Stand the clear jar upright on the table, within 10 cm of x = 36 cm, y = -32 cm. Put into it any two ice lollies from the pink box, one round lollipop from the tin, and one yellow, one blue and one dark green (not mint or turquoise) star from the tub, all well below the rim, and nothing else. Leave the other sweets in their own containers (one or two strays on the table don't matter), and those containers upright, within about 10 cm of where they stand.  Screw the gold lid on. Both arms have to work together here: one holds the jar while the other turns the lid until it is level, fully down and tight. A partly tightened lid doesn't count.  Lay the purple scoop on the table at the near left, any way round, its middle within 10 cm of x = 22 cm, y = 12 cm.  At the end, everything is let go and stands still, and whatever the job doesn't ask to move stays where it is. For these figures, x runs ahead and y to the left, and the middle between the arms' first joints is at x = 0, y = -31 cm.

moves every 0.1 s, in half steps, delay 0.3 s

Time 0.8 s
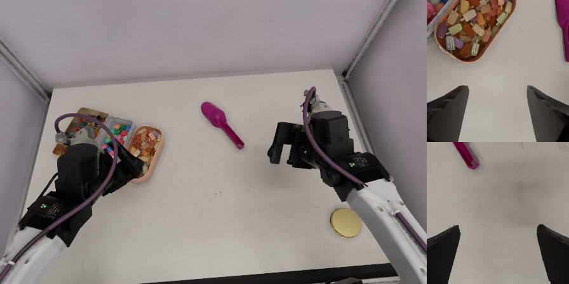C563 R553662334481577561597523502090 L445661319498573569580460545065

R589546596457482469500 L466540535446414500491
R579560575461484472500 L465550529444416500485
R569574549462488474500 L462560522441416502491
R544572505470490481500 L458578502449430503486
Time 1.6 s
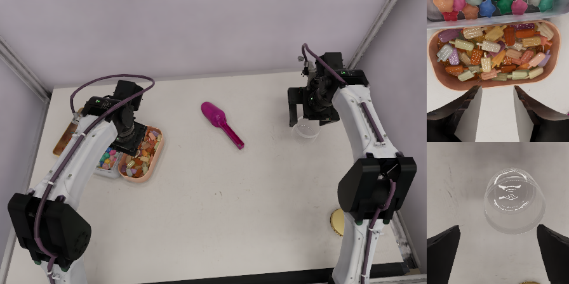C563 R574682363495594532600503505090 L440679339470594519529490595036

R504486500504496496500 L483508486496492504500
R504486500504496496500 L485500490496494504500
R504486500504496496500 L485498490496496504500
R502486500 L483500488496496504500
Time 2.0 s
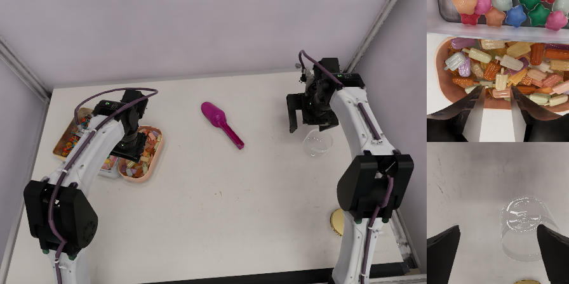C563 R574686361496596528600502506090 L439688336468594507518499598031

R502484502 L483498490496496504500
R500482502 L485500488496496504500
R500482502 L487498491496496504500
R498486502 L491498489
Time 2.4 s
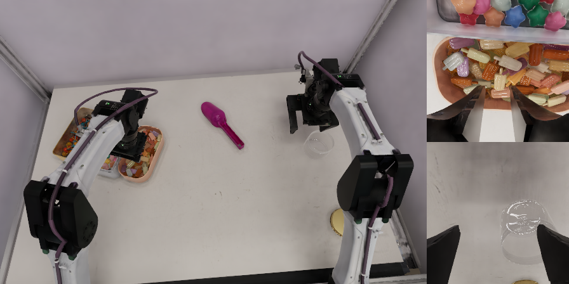C563 R575686361497596528600501508090 L439688336468594507518498598031

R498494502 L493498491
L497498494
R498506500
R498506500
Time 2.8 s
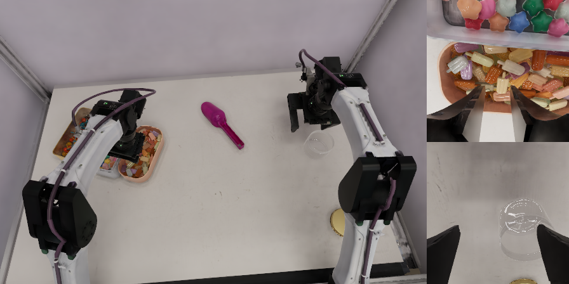C563 R575684361497595530600500508090 L437688336467594506516500599031

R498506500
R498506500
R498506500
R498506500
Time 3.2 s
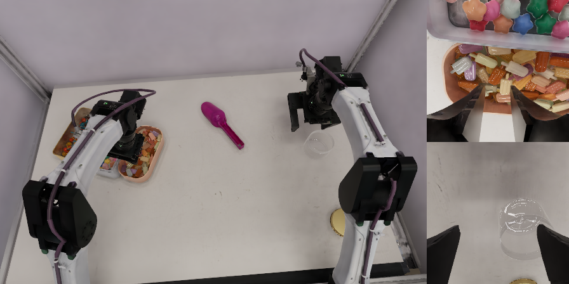C563 R575683361497595530600500508090 L437688335466594504516501599031

R498506500
R498506500
R512500477496500500500 L498502502
R529494455492500499500 L492504499
R546490428490500499500 L492514499
R557470417494500499500 L494522501
R553470437 L497522508
R540480462 L501518512506502499500
R519494488 L501518512506502499500
R506506497 L501516510
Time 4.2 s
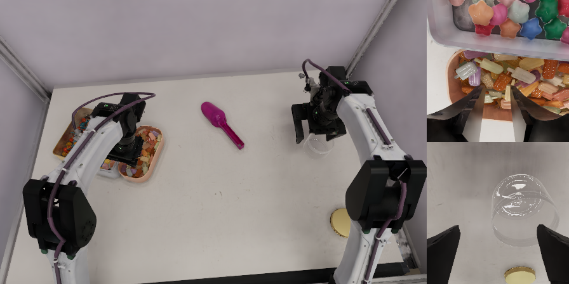C563 R580685350498597523600500508090 L436691333466594502515503599031

L501516510
L501516510
L501518508
R502498498 L499522506
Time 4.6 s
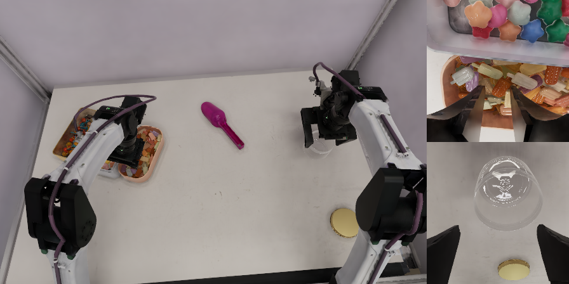C563 R584684347499597524600499507090 L436693333466594503515503599031

R502498496 L501522506
R500496498 L501522506
R498494498 L501522506
R498490500 L501520506
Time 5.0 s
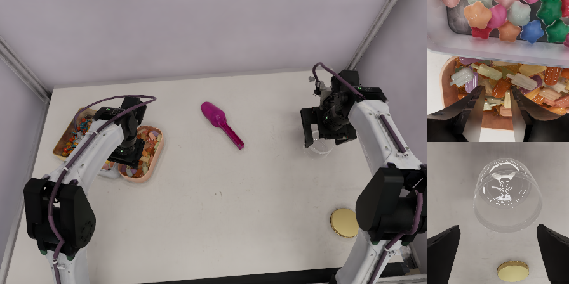C563 R584684347499597525600499508090 L436693334466594504515502599031

R500492502 L501522506
R500494502 L501522506
L502520504500502498489
L502520504500502498489
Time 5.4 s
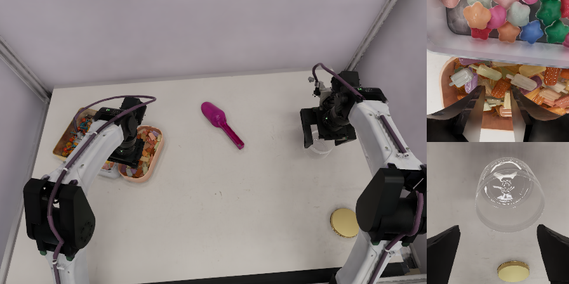C563 R583684347498597525600500509090 L436694334466594504515501599030

L502520502498502498487
L500520496496502500495
L501520494494502499482
L501520494494502499483
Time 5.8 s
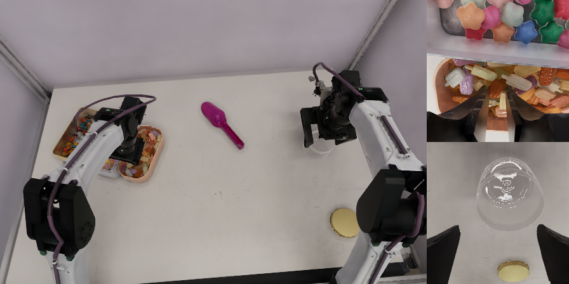C563 R583683347498597525600500509090 L436694335466594506515499599020

L501520494494502499486
L501520494494502499486
L501498494494502499486
L501478494494502499490
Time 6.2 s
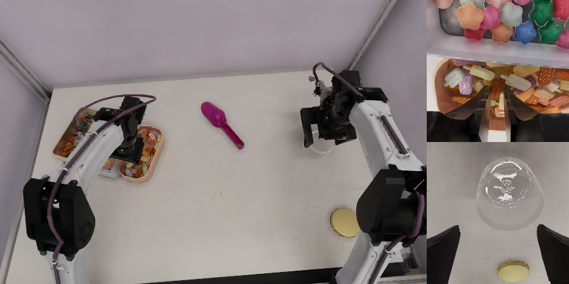C563 R583683347498597525600500509090 L436694335466594506515499599015

L500450496
L500428498496502498488
L502424504
L502432498
L500500500500500500500
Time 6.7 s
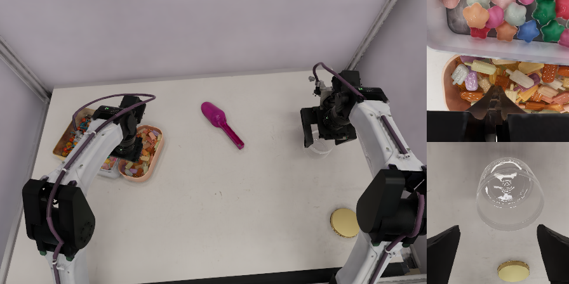C563 R583683347498597525600500509090 L436691335466594505515500599000

L500500500
L500508502
L501492506
L501492508
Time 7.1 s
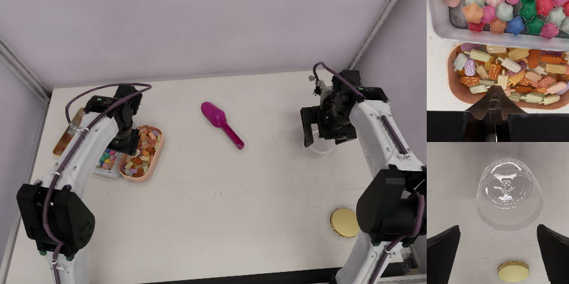C563 R583683347498597526600500509090 L435685335466594506515499599000

L501492508
L501490508
L501492508
L501492508
L501492508
L501492506
L502496504
R500502500
R500500500
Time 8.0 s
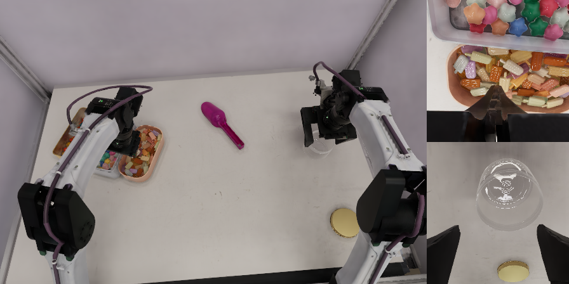C563 R583683347498597526600500509090 L436684336466594507515498599000

hold
hold
hold
hold
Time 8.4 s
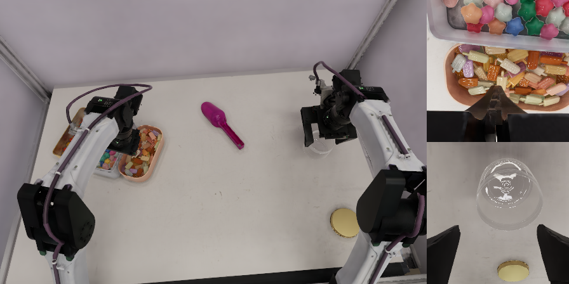C563 R583682347498597526600500509090 L436684336466594508515498599000

hold
hold
hold
hold
hold
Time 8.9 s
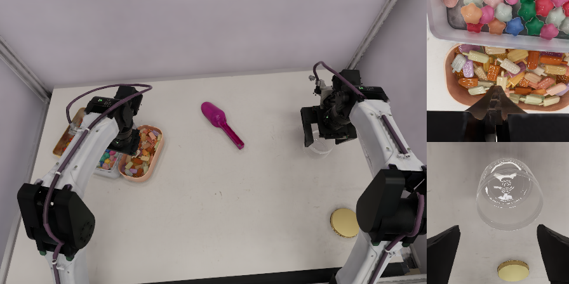C563 R583683347498597526600500509090 L436684336466594508515498599000

hold
L500500500
L500498502
hold
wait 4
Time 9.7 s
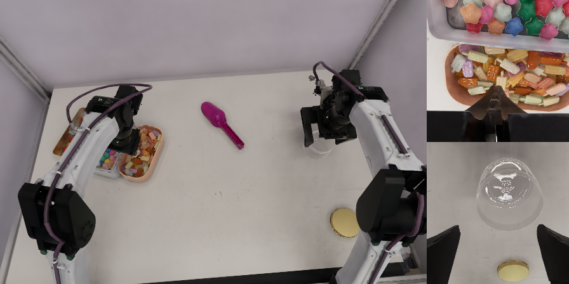C563 R583683347498597525600500509090 L436684337466594507515498599000

R510514503 L498508498498514500515
R521528506 L499514494496528500515
R523544510 L497518494496534500522
R521558514 L497518494496534498509
R509566515 L500502500500524496506
R501570514 L504490504504516496500
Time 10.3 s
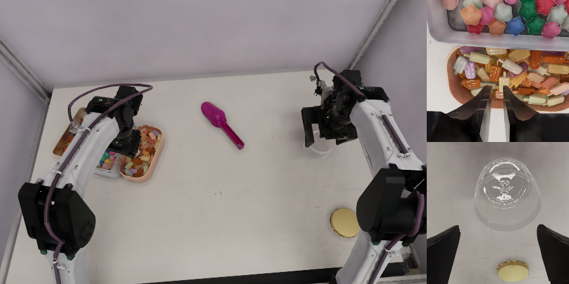C563 R585684347498597525600500508090 L435685336466594507521501598016

R498562516504494500500 L506486505507508495500
R496554516506496501500 L506486501507506495500
R497538512506496501500 L506486501507504495500
R497524510504496500500 L506486499506502497500
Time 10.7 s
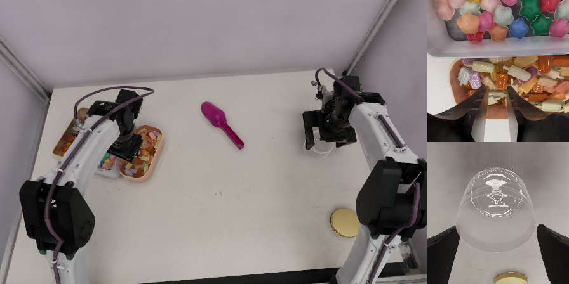C563 R587693349498597524600500506090 L435688335466594507532505594023

R497516506 L504482500506500497500
R498512504 L504480502506500497500
R498512504502496500460 L504484502506500499500
R498512504502496500460 L502496500
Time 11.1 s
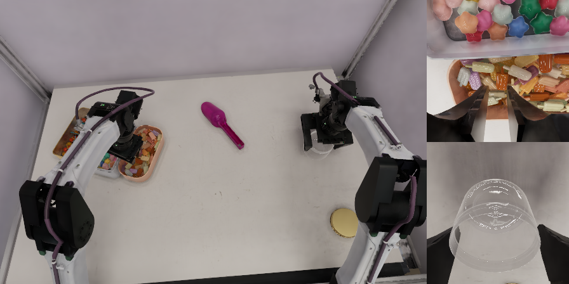C563 R587696350499597525600500506090 L435689335467594507534504594023

R496510502502496500460 L500504498
R496510500502496500460 L500508498
R496476500502496500460 L500506500
R494442499 L500506500
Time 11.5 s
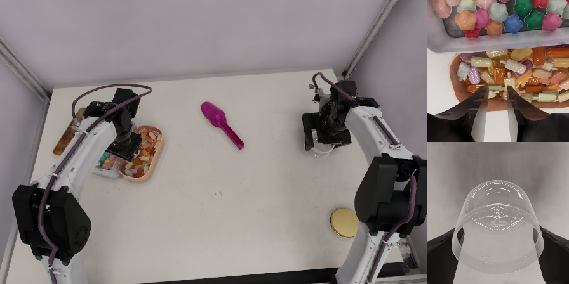C563 R587697350499597526600500507080 L435685335468594511534500594023

R452430481500494502490 L500506500
R409418462500490500490 L500506500
R361430441502488502490 L500506500
R333438424502486500490 L500506500
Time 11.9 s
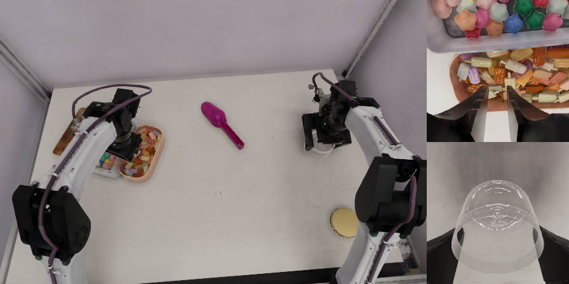C563 R587695350498597525600500508080 L435686335468594511534500594023

R330448416504490500490 L500506500
R339460423504494500490 L500506500
R349468428504498500490 L500506500
R352470434506500499490 L500506500
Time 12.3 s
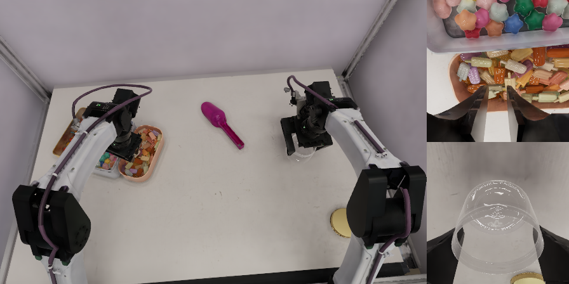C563 R562690341494597523598501521080 L435686335468594511534500594023

R350470434508502499490 L500506500
R348468434510502501490 L500506500
R352472436510502501490 L500506500
R357478441510502501490 L500504500
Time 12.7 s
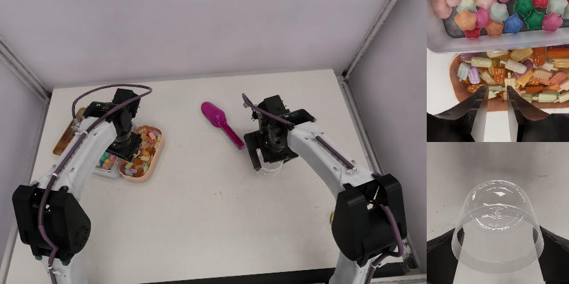C563 R536691330493598521595501530080 L435686335468594511534500594023

R397504465508506501490 L500504500
R433534485506510501490
R478550500504512498490
R499552510506514499490
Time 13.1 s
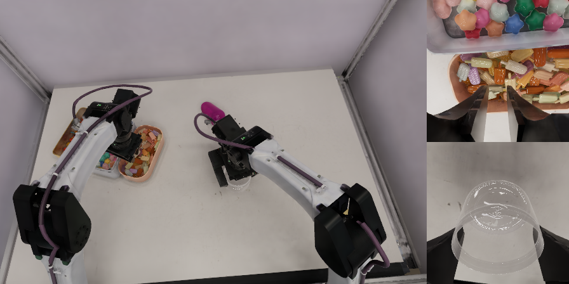C563 R515690320490597522593501537080 L435686335468594510534501594023

R503532508506512499490
R501514512506510499490
R501514510506508499514
R503514512506508499510
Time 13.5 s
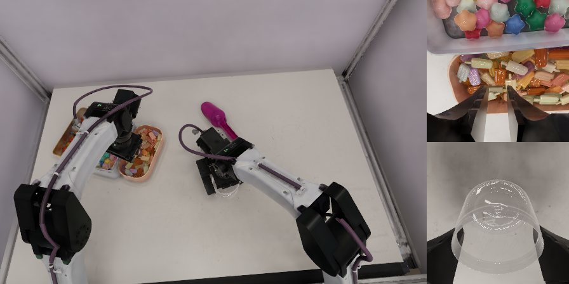C563 R509697317490597522593501536081 L435687335468594510534501594023

R503512512506508499510
R505506509504508498500
R503498506502506498500
R504494502
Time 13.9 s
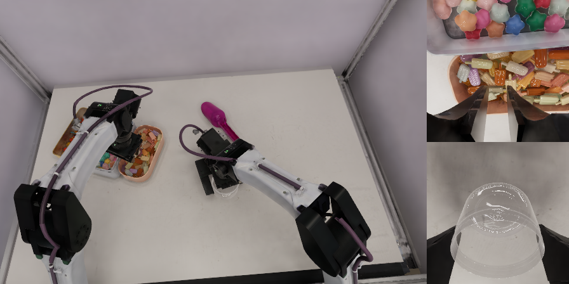C563 R509698318490597524594501535088 L435687335468594510534501594023

R504494498
R502494498
R502494496
R502496496
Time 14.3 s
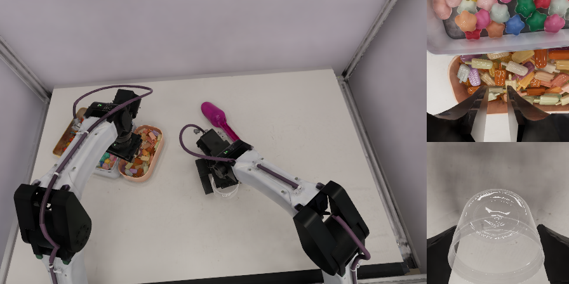C563 R509699319491596525594500533089 L435687335468594510534501594023

R502496496
R502496498
R500494498
R498494500
R498494502
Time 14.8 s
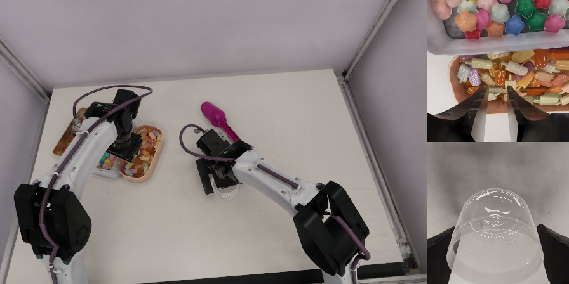C563 R510699319492596525595500532089 L435687335468594510534501594023

R496494504
R496494504
R496494504
R496496504
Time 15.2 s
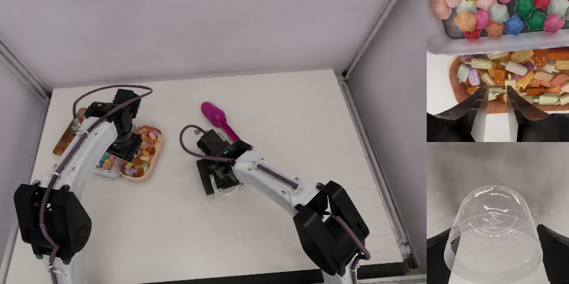C563 R510699318492597524595499532089 L435686335468594510534501594023

R498496502
hold
hold
hold
R501466494 L500508502
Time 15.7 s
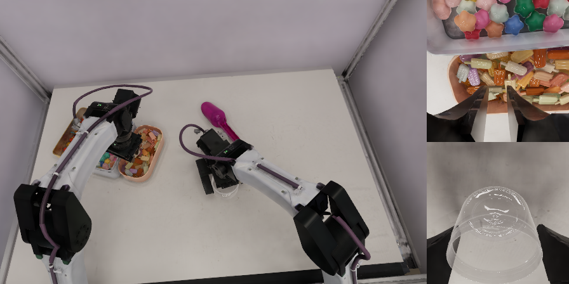C563 R510699318492597525595499532089 L435686335468594510534501594023

R503434488 L500516504
R520402478500504500500 L498526504
R539380470500508502500 L500536502
R593402455494520501500 L498542498
R637436444488532501500 L499550492
R676478436480540498500 L497548490494500499500
